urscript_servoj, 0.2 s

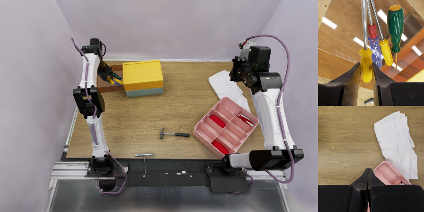R joints 2 78 93 -50 0 0, 368 -289 340, 81 3 -58, 4 -100 0, 0. L joints 6 136 138 -78 0 -40, 486 335 142, 25 4 -97, 69 -71 15, 17. Camera -156 50 961, 49 -1 -87, 0 -100 1
servoj([0.0346, 1.3638, 1.6259, -0.8740, 0.0019, -0.0073]) # right
rq_move(255) # right
servoj([0.1096, 2.3649, 2.4107, -1.3553, -0.0076, -0.6914]) # left
rq_move(205) # left

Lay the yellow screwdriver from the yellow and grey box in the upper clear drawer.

servoj([0.1096, 2.4192, 2.4243, -1.3619, -0.0192, -0.6891]) # left
rq_move(255) # left
